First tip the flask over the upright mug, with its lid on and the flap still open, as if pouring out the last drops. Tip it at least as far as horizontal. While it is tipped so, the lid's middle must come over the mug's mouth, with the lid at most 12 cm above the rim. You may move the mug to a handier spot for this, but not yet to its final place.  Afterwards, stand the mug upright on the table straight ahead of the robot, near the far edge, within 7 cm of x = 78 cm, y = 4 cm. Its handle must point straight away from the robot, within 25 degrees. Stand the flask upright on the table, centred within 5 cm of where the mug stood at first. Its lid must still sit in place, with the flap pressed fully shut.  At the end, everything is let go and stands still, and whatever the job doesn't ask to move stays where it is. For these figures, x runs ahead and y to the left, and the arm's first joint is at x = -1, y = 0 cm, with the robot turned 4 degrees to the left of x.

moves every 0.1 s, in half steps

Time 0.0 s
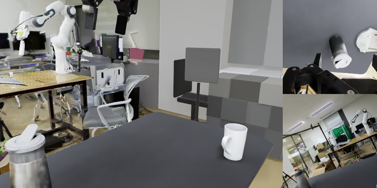C515 R482504365482598501450492414084e605431319

R511508510500502500460
R525514522500504500460
R553532547499510498460
R576544570499514498468
R602558591499518498477
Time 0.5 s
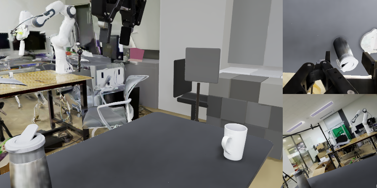C515 R487508371483599500446491417050e606431319

R623566604499520498486
R634570608499520498494
R637572606501522497500
R637570604501520497500
R633570602501520497500
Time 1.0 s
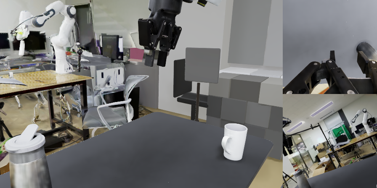C515 R510522392486599500433490426040e609432317

R631570602502520499500
R629572603501520497500
R629572603501520497500
R628574604498520496500
R625576607498520496500
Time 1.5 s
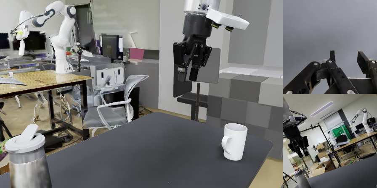C515 R534535411487599500423490437040e608432320

R624576610498520496500
R624578610498520494500
R624578610498520494500
R623576613497520493500
R622574617497520493500
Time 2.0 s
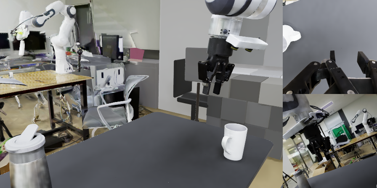C515 R557550430489599500414491450040e602430332

R622574622497520493500
R621576624497520493500
R619576623496520495500
R619578623496522495500
R612574617496520495500
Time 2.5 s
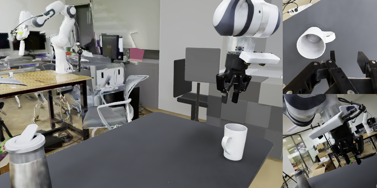C515 R580563450492600500407493464040e593433351

R605570612496518495500
R588560597498514494500
R573550584498512496500
R552536565499508498500
R539526551
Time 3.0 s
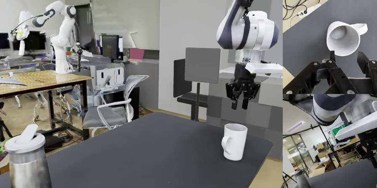C515 R594573464495600499404495473040e587440368

R523514534
R513504520
R506500513
R503496507
R502496506
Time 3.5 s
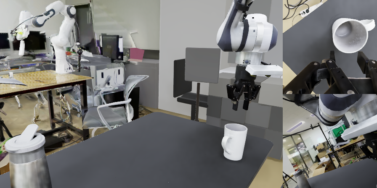C515 R596574467496600499404496474040e587442371

R502498504
hold
hold
hold
hold
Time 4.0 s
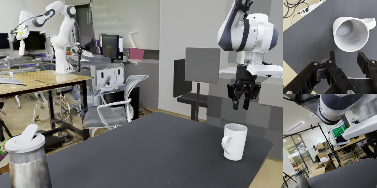C515 R597574468495600500404495473040e587442372

hold
hold
hold
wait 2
R507514495
R514530487
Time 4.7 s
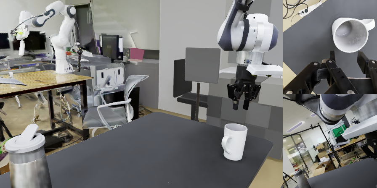C515 R597575467494600498404494473040e587442372

R523556482
R531578476
R527590482
R519596489
R511582495505500496500
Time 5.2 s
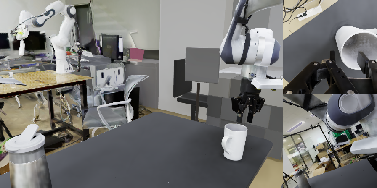C515 R600588464493600496404492474040e586447378

R505568502505500496500
R504550505505500496500
R506536508506500498500
R507520510507500497500
R509510511507500497500
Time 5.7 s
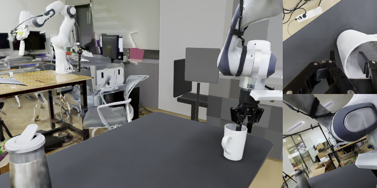C515 R600597463494600496404493474040e585451383

R507502510507500497500
R507500510506500498500
R506500508506500498500
R506500508506500498500
R505502507
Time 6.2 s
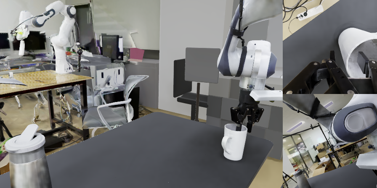C515 R601597464494600497404494473040e585451384

R503502501
hold
R500502496
R500500496
R500500496
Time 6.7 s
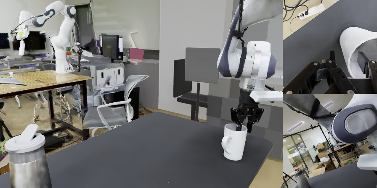C515 R601598464495600498404495473040e585451384

R500498496
hold
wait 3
R500496500500500500460
R500496500500500500460
R500496500500500500462
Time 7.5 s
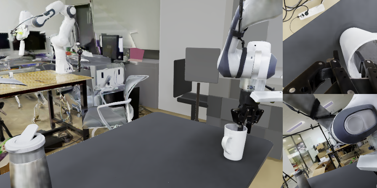C515 R601598464495600498404495473024e585451384

R500496500500500500471
R500496500500500500480
R499498498500500500489
R499498498500502500494
R499498498500502500494
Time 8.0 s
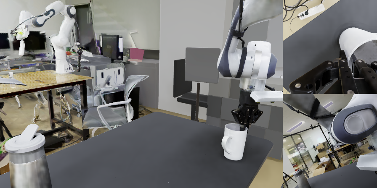C515 R601597464495600498404495473007e585451384

R499498498500502500494
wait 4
R501480502
R499464503
R488428497
R474398490500504500494
R427404462497512499494
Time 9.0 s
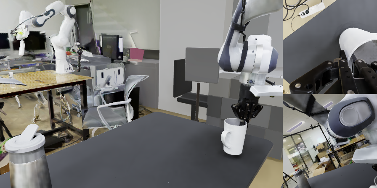C515 R599590464495600500403495476006e585447379

R384424439496518502494
R352454420496522500494
R341478410496524500494
R345490412497526497494
R351492423499526498494
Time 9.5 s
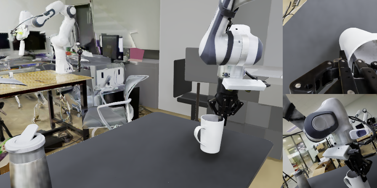C515 R571584450494600498401494490006e581440366

R354492428501528497494
R353490433503528497494
R352488435504528498494
R350488436504528498494
R349488437504528498494
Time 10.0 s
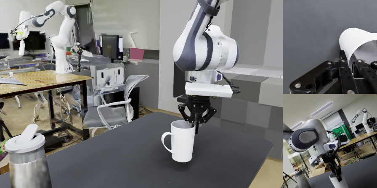C515 R542585435494600499400494508006e575438358

R348490439504528498494
R351492442504528498494
R353492446502526499494
R369494459502524499494
R381498471504520498494
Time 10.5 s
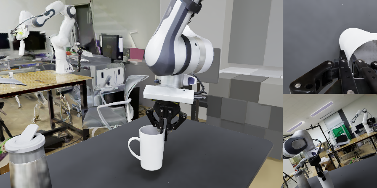C515 R515584420493600500403494525006e568438353

R407508486503516497494
R423518494503514497494
R443532505503510497494
R456542510503508497494
R468550516
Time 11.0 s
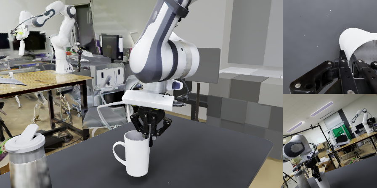C515 R504587416494600501405494531006e562441352

R475554517
R477550518
R477544518
R480536519
R480528519
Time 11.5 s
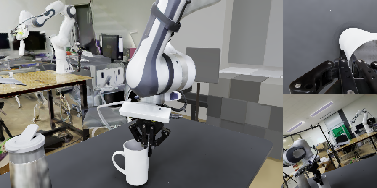C515 R504594415496600501406495533006e557444355

R480522519
R480520519
R482516519
R482512519
R484508518
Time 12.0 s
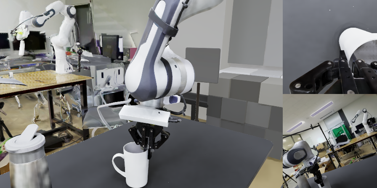C515 R504597416496600502406495534006e555446356

R483506516
R483506516
R483506516
R485506515
R491506510
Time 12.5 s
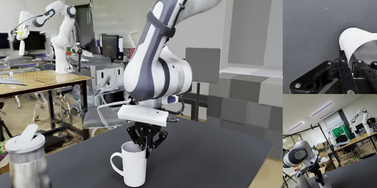C515 R502597417495600502406495533006e555447357

R495504504
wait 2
R502500495
R503500497
R503500497
R503500497
R503500497
R503500497
R503500497
R503500497
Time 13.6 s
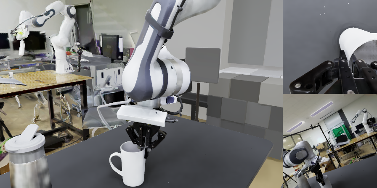C515 R501597418495600502406494532006e554447357

R503500497499500498534
R503500497499500498534
R503498497499500498533
R503498497499500498524
R503482497499500498515
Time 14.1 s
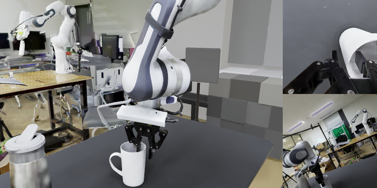C515 R501597418495600502406495532037e554447357

R503464497499500498507
R501426497
R502394499502498499500
R471372489499488498512
R443362474499478498512
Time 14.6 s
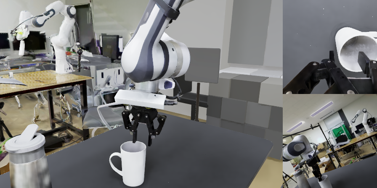C515 R498583417495600500404495528047e560442353

R406374460498468496509
R383390457498460494500
R369408454498454494500
R363420459497450493500
R359428465499448492500
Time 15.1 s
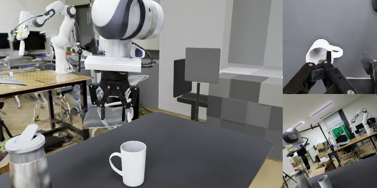C515 R476560406496600495400496501052e563439347

R357436470499446492500
R347452473499444492500
R340466473499444492500
R333488472500442489500
R327506472500442489500
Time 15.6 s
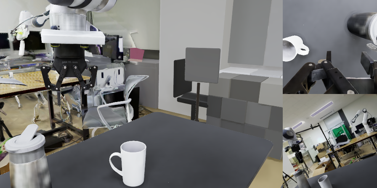C515 R450547396500600490406497466052e552446348

R333526476501444491500
R340538482501448491500
R363542490501456493500
R380542495502464495500
R406538504503472497500
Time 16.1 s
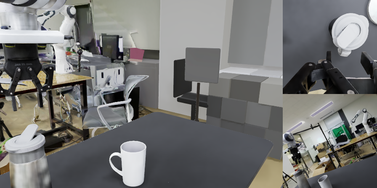C515 R427548388506599488420498440052e534463352

R427532508503480497500
R449528513504488498500
R465526515506494498500
R478524514506496498500
R486524513506498498500
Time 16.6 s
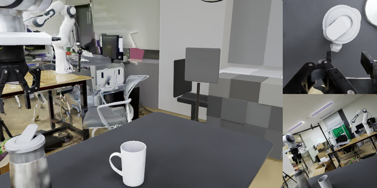C515 R420549388508599488424498435052e528474354

R490524511
R491524510
R492524508
R494518502
R496508502
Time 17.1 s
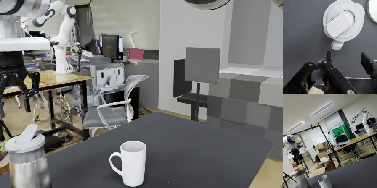C515 R419552389509599490425500434052e526477355

hold
R499494498
R501494497
R503498497
R504500498
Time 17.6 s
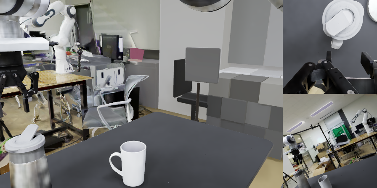C515 R419552389508599491425500434052e526478355

R504500498
R504500498
R504500498
hold
hold
R507514501497504499500
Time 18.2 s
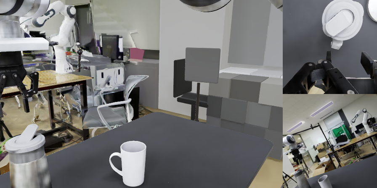C515 R419552389508599491424500435052e526478355

R508530503494508496500
R512560508491518493500
R513584514485524491500
R509600511484524494500
R505604507485520496500
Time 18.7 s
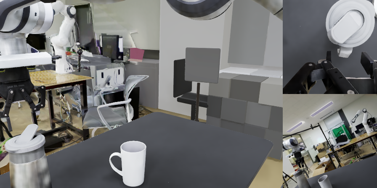C515 R423564391514598486418503443052e525482357

R497594499489514500500
R490586491492510506500
R486568487494506507500
R487556486494504507500
R487542490497504508500
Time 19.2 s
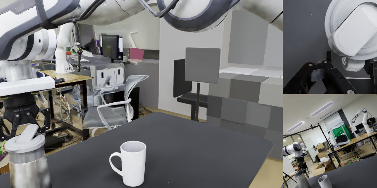C515 R425578390516597482416504446052e523487358

R486534493497504508500
R487522495497504508500
R487514495497502508500
R486508497497502508500
R486506497497502508500
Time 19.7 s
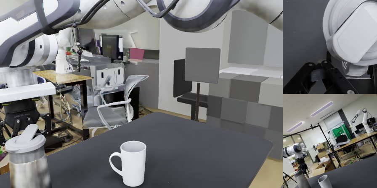C515 R425581389516597482416504446052e523487358

R486504497497502508500
R486504497497502508500
R490504498498502505500
R496502500
hold
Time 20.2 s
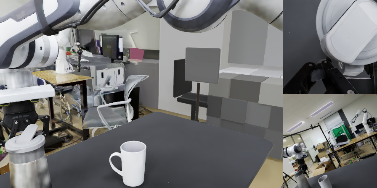C515 R423582388512597481415501447052e523487358

hold
R502498504
R503498503
R503498503
R503498501
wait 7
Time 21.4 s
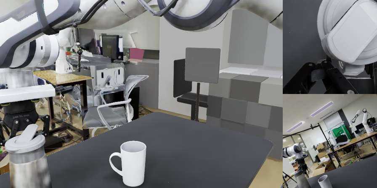C515 R423581389512597481415500447052e524487358

R501500502500500500460
R499500503500500500460
R499500503500500500460
R498500501500500500460
R498500501500500500469
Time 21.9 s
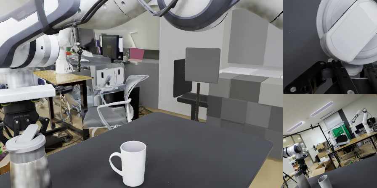C515 R423581389512597481415500447025e524486358

R500500500500500500476
R500500500500500500475
R500500500500500500475
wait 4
R500482500
R500464500
R507434506496498506490
R515406509491498510490
R537410521480496524490
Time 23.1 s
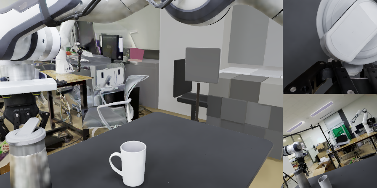C515 R423576390509597479416496446025e526482359

R559424531470496537490
R579446538462494547490
R596462537457492551490
R602468530456492554490
R598468525457492558490
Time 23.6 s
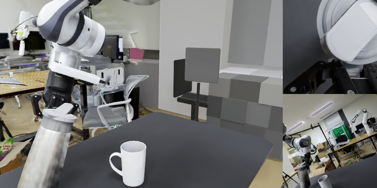C515 R436569402481588456425458449025e541467370

R590464522458492559490
R582460523458492559490
R575458527460492559490
R573454527458490559490
R565454529456490558490
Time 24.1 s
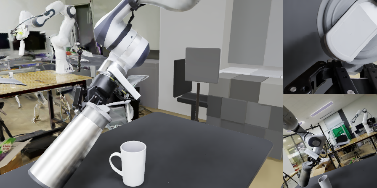C515 R454567410456562435449423462025e557463383

R557458532454490559490
R544468531457492556490
R531476530458492553490
R520482531459494551490
R513484531460496550490
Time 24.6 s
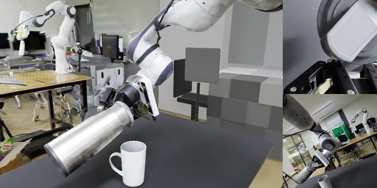C515 R466566415444530423476405481025e566473396

R511488535460496548490
R513490536460496548490
R511490536463496544490
R511490536465498541490
R507486532470498532490
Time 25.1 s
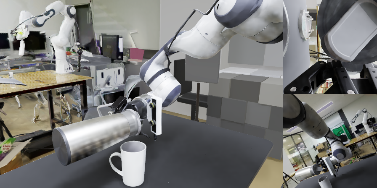C515 R471570418441501420499400500025e571491405

R504482529477498527490
R499476522485496520490
R497472519488496514490
R496468515491496510490
R497468512492496508490
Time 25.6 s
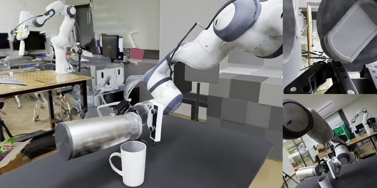C515 R471571420441492420506400505025e572500407

R498470510492496508490
R499472509492496506490
R499478509493498503490
R501488506494498501490
R500494504
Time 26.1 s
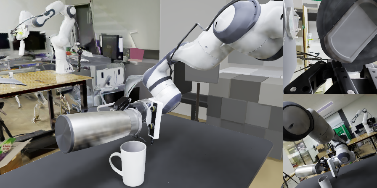C515 R471567421442488419509401508025e572501407

hold
hold
hold
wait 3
R513492505506500493490
R524484511510500489490
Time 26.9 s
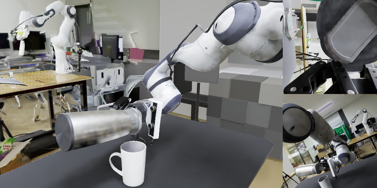C515 R471567422442487419509401509025e572501407

R552464525520500476490
R579450536532498464490
R607434545542498451490
R624422551552498443490
R633416551556500439490
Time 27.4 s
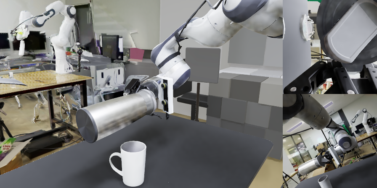C515 R485556432444513418489401492025e577484404

R637418550557500436490
R639428549556502437490
R641440550556502439490
R649462553554504439490
R655478557554504439490
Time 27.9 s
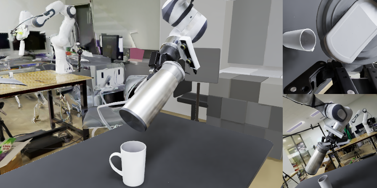C515 R510542444459556428455419463025e581460392

R662502558553506440490
R667520559550506444490
R667542554548506449490
R668556552545506452490
R667568548542506456490
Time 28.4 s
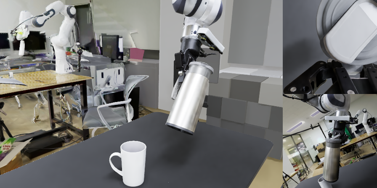C515 R540547456480583448430451448025e584451383

R663572545540506457490
R661572544538506457490
R659568545538504457490
R646558540535502461490
R632548539533500466490
